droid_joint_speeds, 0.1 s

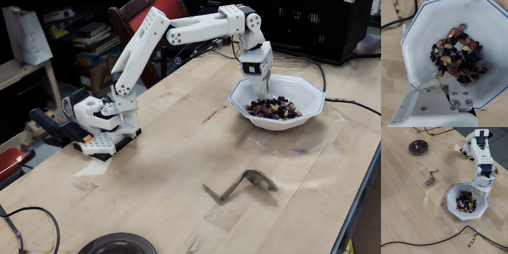R joints -51 40 -38 75 -135, 186 223 44, 14 18 -97, 7 -98 -17, 14. Camera 464 -387 430, -49 66 -57, 83 56 -7

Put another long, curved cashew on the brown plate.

[-0.01, -0.04, 0.35, -0.42, 0.00, 0.88]
